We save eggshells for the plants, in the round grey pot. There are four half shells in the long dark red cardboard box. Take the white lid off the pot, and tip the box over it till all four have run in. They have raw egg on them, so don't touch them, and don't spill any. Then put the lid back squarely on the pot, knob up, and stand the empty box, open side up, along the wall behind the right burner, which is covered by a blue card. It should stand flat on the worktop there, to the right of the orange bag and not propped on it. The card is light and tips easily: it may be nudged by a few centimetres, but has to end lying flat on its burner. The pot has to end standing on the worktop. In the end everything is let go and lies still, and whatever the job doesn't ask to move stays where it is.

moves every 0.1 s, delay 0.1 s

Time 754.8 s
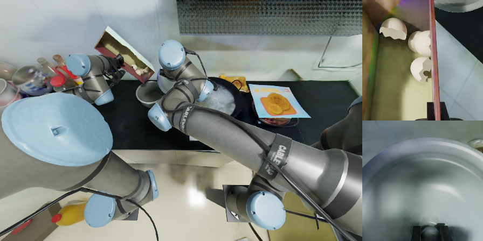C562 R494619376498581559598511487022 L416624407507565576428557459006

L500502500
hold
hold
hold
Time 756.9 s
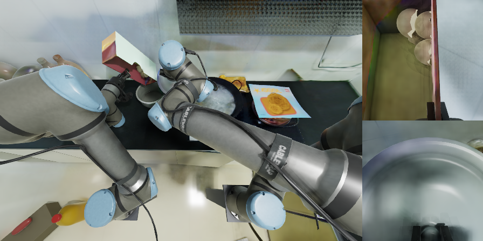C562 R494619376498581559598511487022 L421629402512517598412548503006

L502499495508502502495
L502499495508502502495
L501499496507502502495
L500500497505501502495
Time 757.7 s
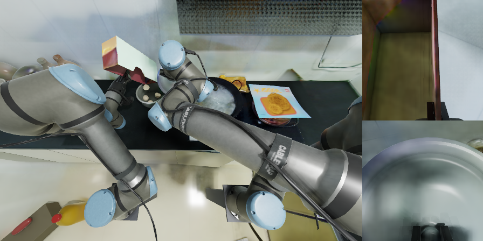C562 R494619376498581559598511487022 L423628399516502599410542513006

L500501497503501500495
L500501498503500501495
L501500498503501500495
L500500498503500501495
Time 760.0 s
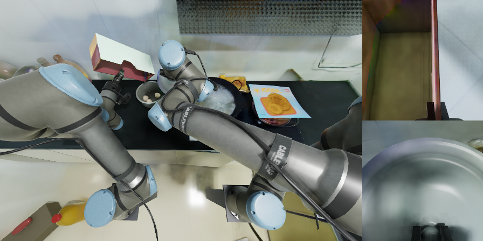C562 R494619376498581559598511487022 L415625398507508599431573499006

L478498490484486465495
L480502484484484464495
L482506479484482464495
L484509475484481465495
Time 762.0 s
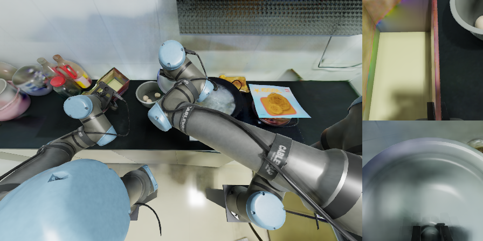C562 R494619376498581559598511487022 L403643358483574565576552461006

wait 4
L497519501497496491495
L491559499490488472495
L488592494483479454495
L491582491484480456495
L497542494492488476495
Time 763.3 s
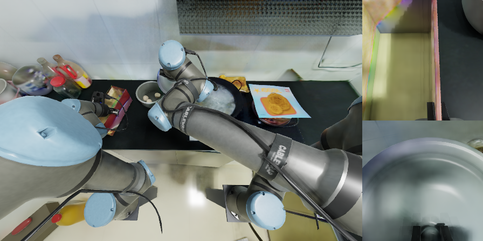C562 R494619376498581559598511487022 L400670356510586551597503476006

hold
L500501500500500500540
L500501500500500500540
L500501500500500500540
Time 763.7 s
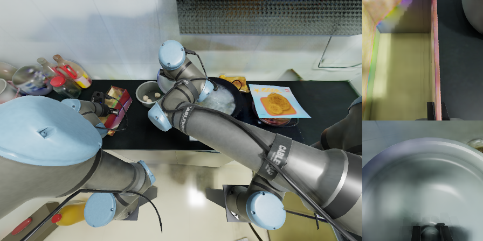C562 R494619376498581559598511487022 L400670356510586551597503477018

L500501499500500500540
L500501499500500500540
L500501499500500500540
L500496498500500500531
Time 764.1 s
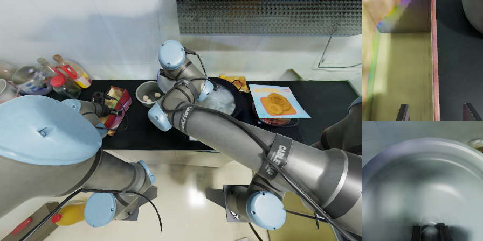C562 R494619376498581559598511487022 L400670356510586551597503477069

L499491495500500500519
L501476489500500500506
L502465485
L507451483
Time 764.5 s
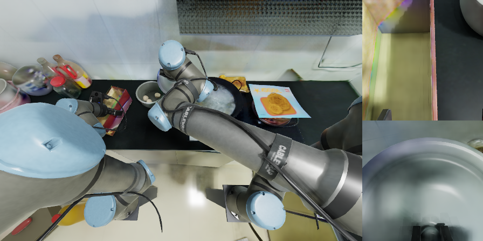C562 R494619376498581559598511487022 L400666353510586550597502477088

L508446484
L511441485
L512441486
L514441487500500501500
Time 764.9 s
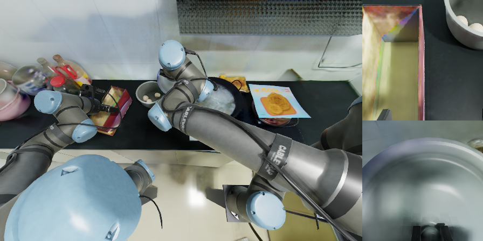C562 R494619376498581559598511487022 L404644347510586550597502477088

L515442488501499502500
L516442489501498503500
L517442489501498503500
L517442489500498503500
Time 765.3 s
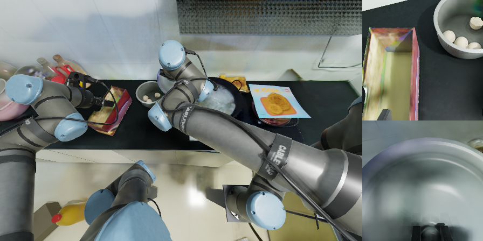C562 R494619376498581559598511487022 L410623343507586551597505478088

L517442489500498502500
L518442490501498502500
L518442490501498503500
L519443491501498503500
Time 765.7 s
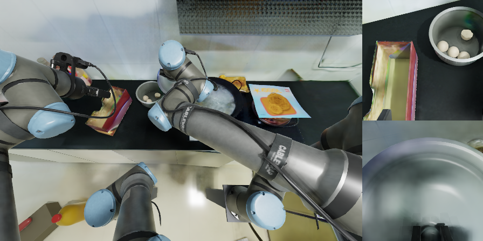C562 R494619376498581559598511487022 L416602339503586552598508481088

L519442491500498503500
L519443491501499502500
L519442491501499503500
L519443491501498503500
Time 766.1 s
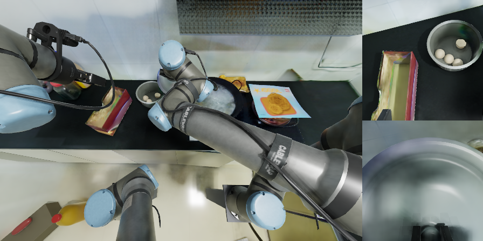C562 R494619376498581559598511487022 L422584336500585552598511482088

L520443491500498503500
L520444491500498502500
L520443492501498502500
L519445493501498502500
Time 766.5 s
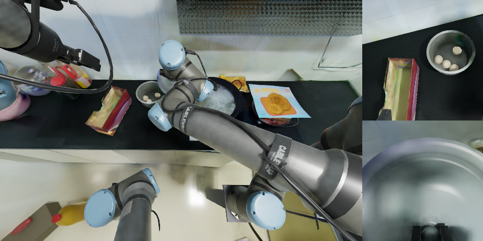C562 R494619376498581559598511487022 L430560333495585553598515485088

L518447493501498503500
L514461494
L510472496
L504488498
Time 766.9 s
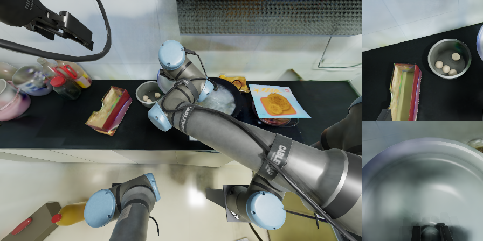C562 R494619376498581559598511487022 L436545331492584553598518487088

L502494499
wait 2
R497501502
R489504506497500500490
R476508512494499499490
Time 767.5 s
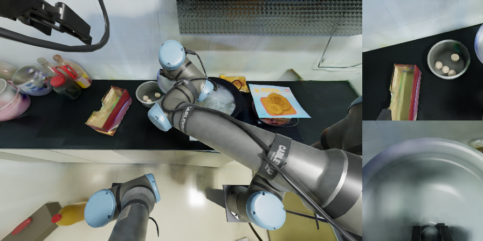C562 R493619377498581558599511487022 L436543331492584553598518487088

R465513517490499499490
R456519521488499499490
R452525524485499499490
R449531525483499499490
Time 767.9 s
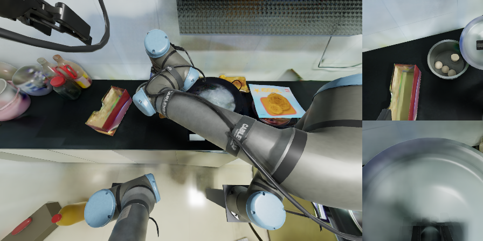C562 R480624383499588548599509487022 L436543331492584553598518487088

R450536524482500499490
R452540522482500500490
R456543519482501500490
R462544515482501500490
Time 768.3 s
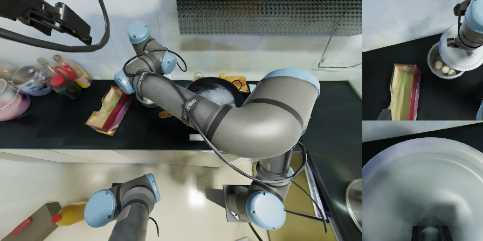C562 R460638392499597525599504486022 L436544331492584553598518487088

R468543511483502500490
R475539508485502500490
R481534506487502500490
R487527503490501500490
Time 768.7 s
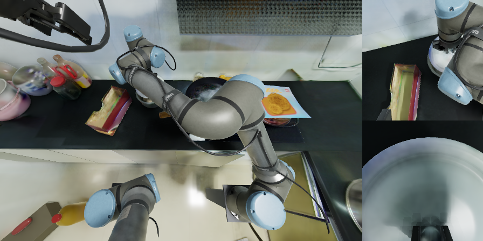C562 R450652395500600505599501483022 L436544331492584553598518487088

R493518502494501500490
R498509501
R500503501
hold
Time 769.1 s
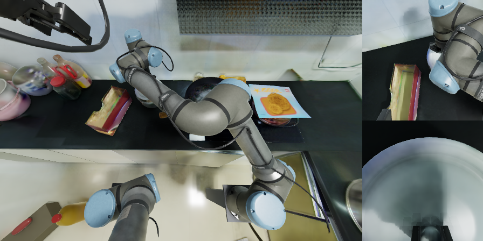C562 R448656395500600500598500483022 L436544331492584553598518487088

hold
R500502500
R500502500
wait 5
R500508500
R500522500
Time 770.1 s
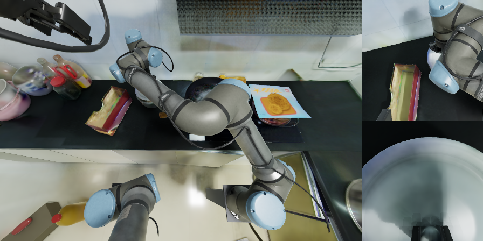C562 R448657395500600500598500482022 L436544331492584553598518487088

R500529500
R501520499
R501506500
R501500499
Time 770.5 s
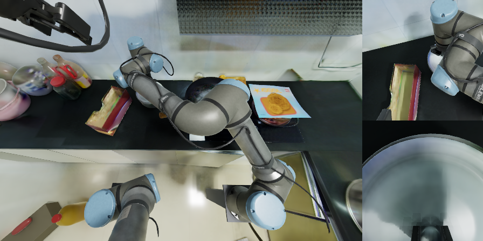C562 R448664395500600500598500482022 L436544331492584553598518487088

hold
hold
hold
R500500500500500500540
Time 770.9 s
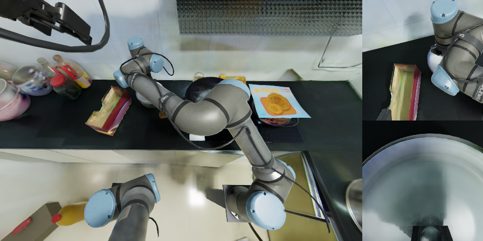C562 R448664395500600500598500482022 L436544331492584553598518487088

R500501500500500500540
R500501500500500500540
R500501500500500500540
R499495498500500500540
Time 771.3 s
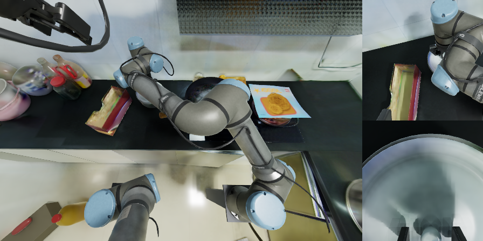C562 R448664395500600500598500482057 L436544331492584553598518487088

R498488496500500500531
R495471493500500500519
R491456491500500500506
R491456491
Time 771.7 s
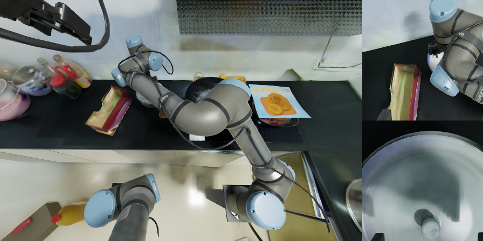C562 R447659394500600500598500482087 L436544331492584553598518487088

R493464492
R496480495
R498489498
R499497499
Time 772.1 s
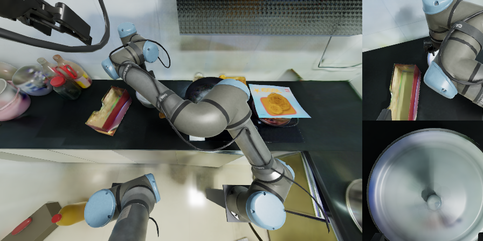C562 R445649391501600500598499482088 L436544331492584553598518487088

R499497500
R499497500
R499496500
hold
hold
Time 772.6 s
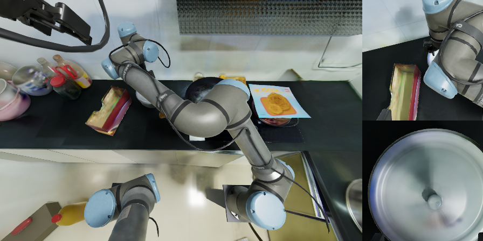C562 R445648391500600500598500482088 L436544331492584553598518487088

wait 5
R494501496502500499500
R477504486507501496500
R455506472514502492500
R435506458520503491500
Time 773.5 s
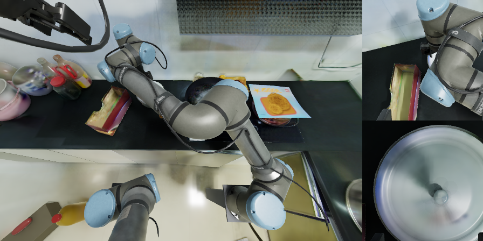C562 R438649387505600508598497481088 L436544331492584553598518487088

R424502447525504492500
R420497440528504495500
R425492439527503498500
R439490447523502501500
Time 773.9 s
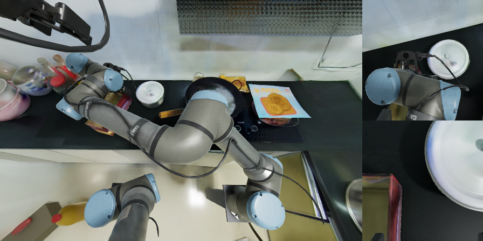C562 R413648369512593535597496476088 L436544331492584553598518487088

R461492464515501502500
R483497483507501502500
R497500496
hold
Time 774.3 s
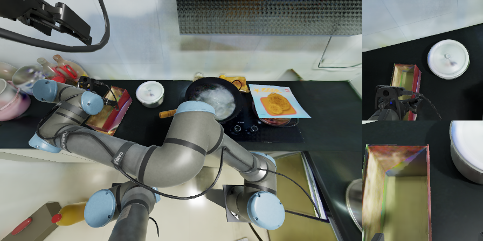C562 R400646357511586550597503474088 L436544331492584553598518487088

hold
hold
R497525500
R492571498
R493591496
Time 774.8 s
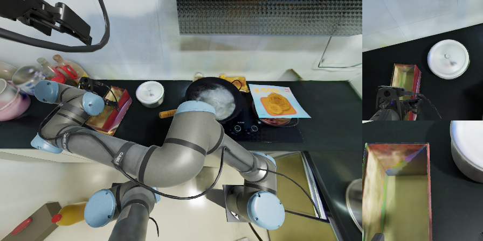C562 R399650357511586551597503474088 L436544331492584553598518487088

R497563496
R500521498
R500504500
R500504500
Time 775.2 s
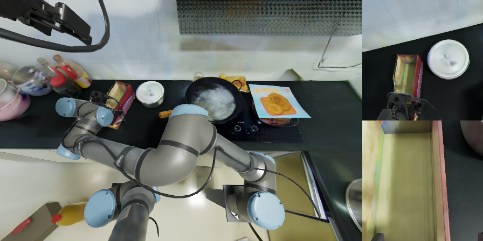C562 R398669356511586550597503474088 L436544331492584553598518487088

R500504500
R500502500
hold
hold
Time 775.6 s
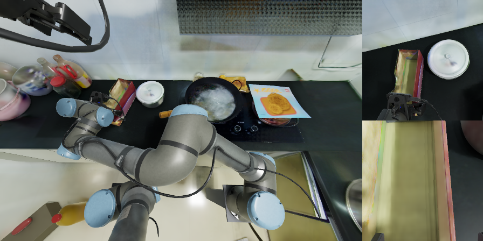C562 R398670356511586550597503474088 L436544331492584553598518487088

hold
R506500519
R520499554
R527499569
R519499546
R506500514
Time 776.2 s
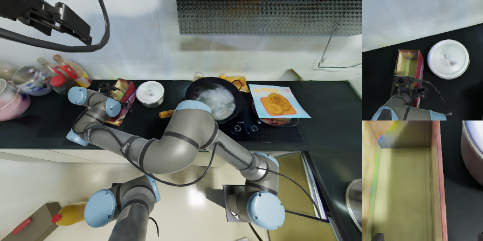C562 R404669372511586551597503474088 L436544331492584553598518487088

hold
hold
hold
R500501500500499500460
R500501500500499500460
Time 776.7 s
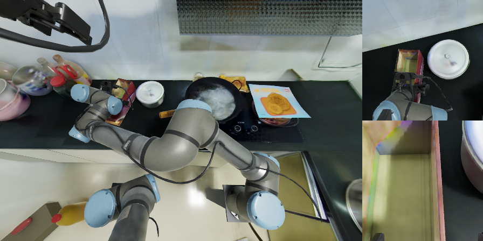C562 R405669374511586551597503474087 L436544331492584553598518487088

R500501500500500500460
R500499500500500500460
R500500500500500500460
R500502500500499500460
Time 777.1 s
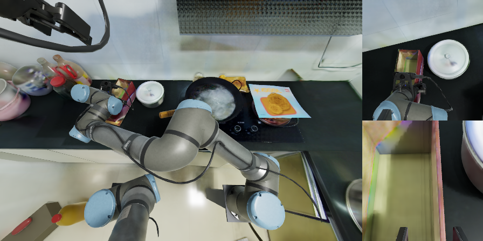C562 R405670374511586550597502475036 L436544331492584553598518487088

R500501500500500500464
R500501500500500500480
R500500500500500500493
R500501500500500500495
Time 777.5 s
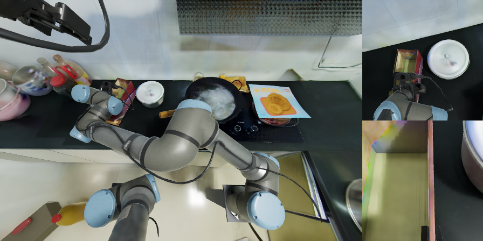C562 R405670374511586550597503475005 L436544331492584553598518487088

R500502500500500500495
R500502500500500500495
R500497500
R500492500
R501478498
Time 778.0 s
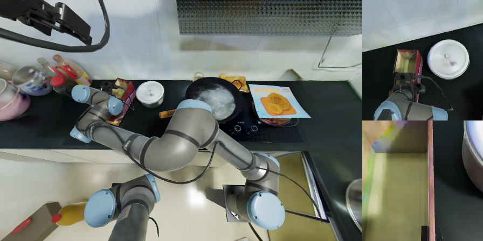C562 R405670374511586550597502475005 L436544331492584553598518487088

R500465496
R501458492501497508495
R500460489503495515495
R503464485503493519495
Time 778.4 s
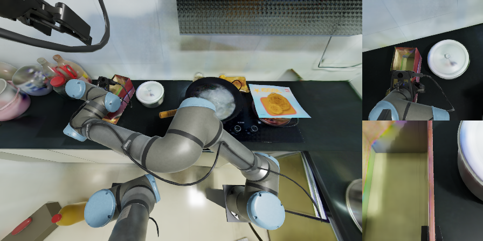C562 R405658371503586551597510478005 L436544331492584553598518487088

R503466484504493519495
R505470479503493519495
R505471476504493520495
R504478479502494515495
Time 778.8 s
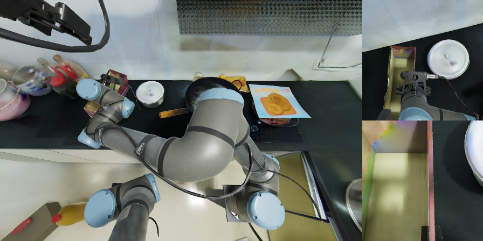C562 R407648365478581554593534487005 L436544331492584553598518487088

R503485484502495511495
R501492492501498505495
R501495496
R499496499
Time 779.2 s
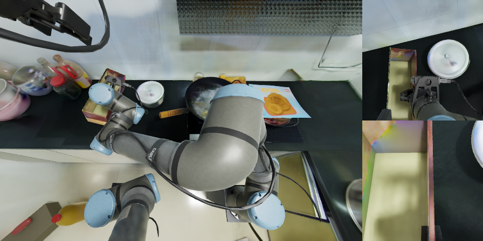C562 R408645361468578554590543491005 L436544331492584553598518487088

R499497500
R499497500
R499497500
hold
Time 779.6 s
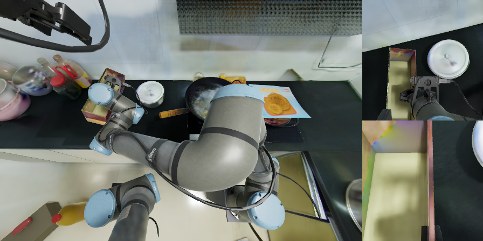C562 R408644361468578554590543491005 L436544331492584553598518487088

hold
hold
hold
R507497503499501500495
R526488512498506502495
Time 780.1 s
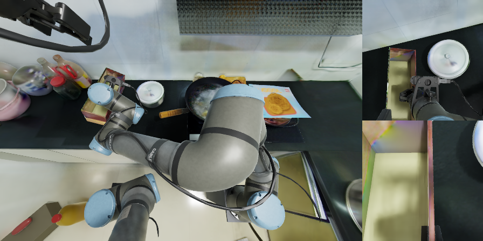C562 R408644361468578554590543491005 L436544331492584553598518487088

R554475524497513504495
R585463534495521505495
R613454538494527507495
R638451536494532508495
